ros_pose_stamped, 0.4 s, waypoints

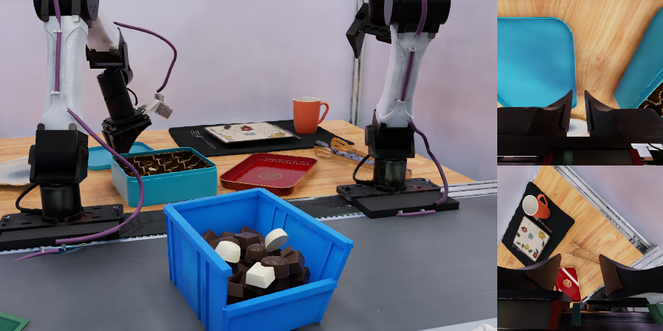R 266 -401 258, 56 -37 -74, -71 -67 -21, 84. L 344 203 29, 4 -25 -97, -96 -28 4, 26. Camera -860 203 354, 93 -24 -29, -25 -97 0
right_pose: {position: {x: 0.2662, y: -0.4007, z: 0.2578}, orientation: {x: 0.841, y: -0.402, z: 0.358, w: 0.047}}
right_gripper: {position: 0.0844}
left_pose: {position: {x: 0.3442, y: 0.2031, z: 0.0294}, orientation: {x: 0.794, y: -0.595, z: 0.089, w: 0.088}}
left_gripper: {position: 0.0258}

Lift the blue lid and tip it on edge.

right_pose: {position: {x: 0.2664, y: -0.4006, z: 0.2585}, orientation: {x: 0.840, y: -0.405, z: 0.357, w: 0.048}}
left_pose: {position: {x: 0.3518, y: 0.2031, z: 0.0381}, orientation: {x: 0.795, y: -0.594, z: 0.096, w: 0.082}}
left_gripper: {position: 0.0249}
